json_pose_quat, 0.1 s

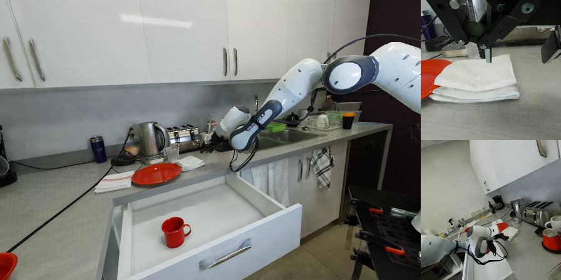R 869 -65 88, 71 -12 -70, -30 -94 -15, 64. Camera 371 700 380, 51 -83 -24, -86 -50 -8
{"arm": {"position": [0.869, -0.065, 0.088], "rotation": [0.010, -0.906, 0.173, -0.387], "gripper": 0.064}}

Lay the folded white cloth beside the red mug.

{"arm": {"position": [0.882, -0.057, 0.088], "rotation": [0.014, -0.902, 0.187, -0.390], "gripper": 0.063}}
